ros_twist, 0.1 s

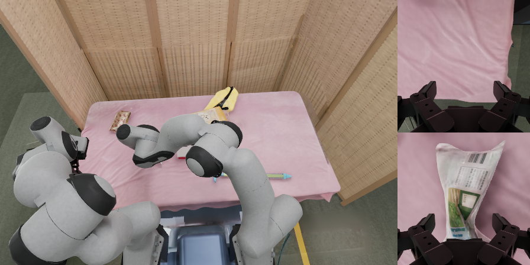R 452 273 47, 28 -11 -95, -87 39 -30, 85. L 284 527 205, -1 0 -100, -100 -7 1, 85. Camera -168 -22 1184, 54 2 -84, 1 -100 -1

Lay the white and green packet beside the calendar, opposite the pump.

right_twist: {linear: {x: -0.050, y: 0.022, z: 0.193}, angular: {x: 0.00, y: 0.00, z: 0.00}}
right_gripper: {position: 0.085}
left_twist: {linear: {x: 0.000, y: 0.000, z: 0.000}, angular: {x: 0.00, y: 0.00, z: 0.00}}
left_gripper: {position: 0.085}
